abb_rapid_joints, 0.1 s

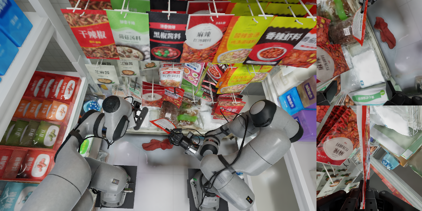R joints -46 48 27 -163 101 100 -66, 301 -30 252, 52 85 9, -66 47 -59, 6. L joints -16 -51 -4 -170 -6 136 100, 327 162 411, 27 -12 -95, -87 40 -30, 90. Camera -37 23 1277, 45 1 -89, 4 -100 1
T_ROB_R: MoveAbsJ [-46.0,48.0,27.4,-163.1,100.9,100.3,-66.2], vmax, fine, tool0;
T_ROB_R: g_MoveTo 6.4;
T_ROB_L: MoveAbsJ [-15.8,-51.3,-4.3,-170.2,-6.3,136.3,99.7], vmax, fine, tool0;
T_ROB_L: g_MoveTo 89.5;

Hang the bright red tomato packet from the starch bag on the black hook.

T_ROB_R: MoveAbsJ [-51.9,42.2,26.2,-165.3,95.2,95.8,-56.3], vmax, fine, tool0;
T_ROB_R: g_MoveTo 0.3;
T_ROB_L: g_MoveTo 89.6;
